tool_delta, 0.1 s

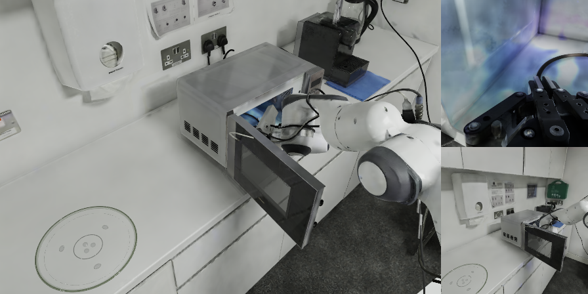R 37 810 966, -87 30 38, 39 -2 92, 6. Camera 862, 0 66 75, 100 0 0

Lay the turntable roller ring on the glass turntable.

R510499491500506497494
